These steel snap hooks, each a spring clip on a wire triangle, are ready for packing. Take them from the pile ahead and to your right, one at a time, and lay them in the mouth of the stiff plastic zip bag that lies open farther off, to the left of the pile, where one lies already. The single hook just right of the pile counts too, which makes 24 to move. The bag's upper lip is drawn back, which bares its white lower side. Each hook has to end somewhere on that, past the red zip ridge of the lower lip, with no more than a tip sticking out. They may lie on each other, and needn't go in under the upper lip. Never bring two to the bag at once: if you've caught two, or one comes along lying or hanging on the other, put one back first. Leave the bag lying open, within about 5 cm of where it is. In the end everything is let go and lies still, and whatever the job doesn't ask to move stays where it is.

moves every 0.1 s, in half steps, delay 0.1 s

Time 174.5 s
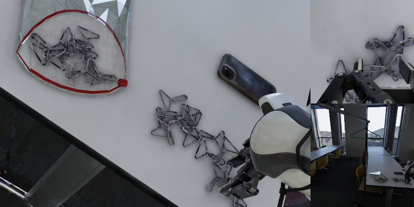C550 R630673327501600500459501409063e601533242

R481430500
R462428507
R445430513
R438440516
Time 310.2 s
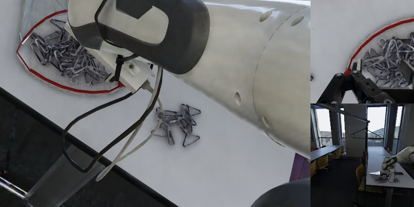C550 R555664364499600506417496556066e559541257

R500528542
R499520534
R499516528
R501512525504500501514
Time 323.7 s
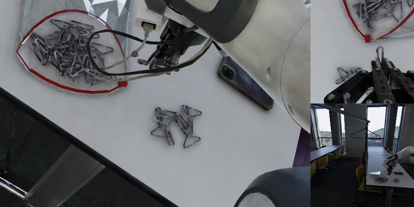C550 R580655367501600502517498598009e561542258

R417504506511552507491
R417504511511552507491
R416514521511544507491
R418524532510538505491
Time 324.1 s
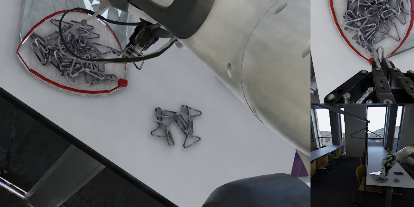C550 R565656367501600505544495590009e553542257

R444548539508526504491
R471566549508516504491
R494566553507508502491
R502556554507504502491
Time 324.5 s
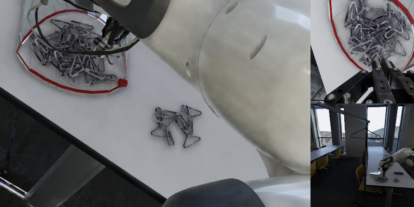C550 R556660369501600506555495584009e549545257

R504540545508504504491
R499526539506502504491
R496516531506502506491
R494512525506502506491
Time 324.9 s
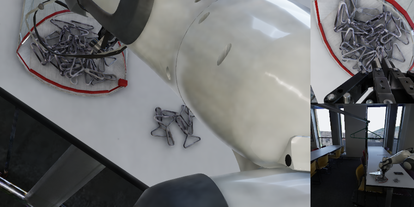C550 R557665372502600506555494583009e549551260

R495510521506502506514
R494508519504502505510
R494508519504502505510
R496506518504502505500
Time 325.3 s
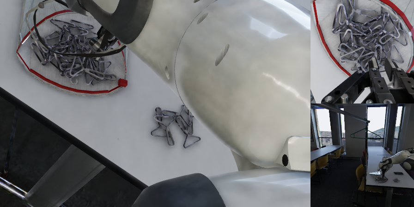C550 R557665373502600507555493583020e550552261

R497494514504502505500
R498478507
R503454486503502503500
R508434463501504502500
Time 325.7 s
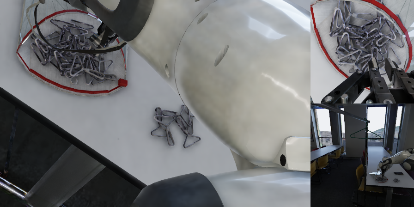C550 R557665375500600508556493582019e550552261

R526436437499516503500
R544446414497526503500
R550460403496532506500
R558474401496534506508
